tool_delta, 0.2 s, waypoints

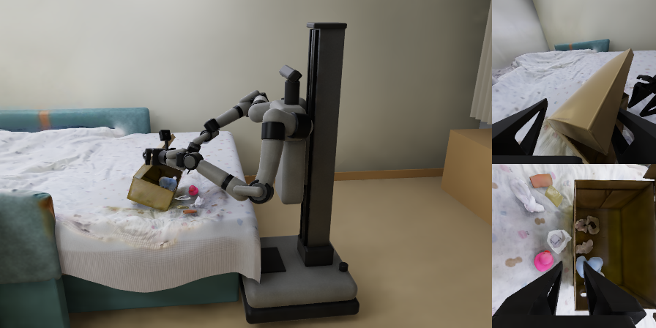R -284 714 1866, -35 77 -53, -91 -40 2, 34. L -383 584 1712, -63 15 76, 78 17 60, 89. Base. Camera 1047, 0 34 94, 100 0 0

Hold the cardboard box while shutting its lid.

R469440480504496501504 L471512485 B500500500
